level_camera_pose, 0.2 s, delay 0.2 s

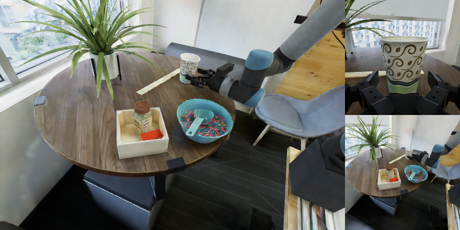R 133 353 682, -74 9 67, 67 0 74, 85. Camera 403, 7 67 74, 99 -11 0
R533588421426509567567500574085

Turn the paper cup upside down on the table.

R527591426427509567568500574085
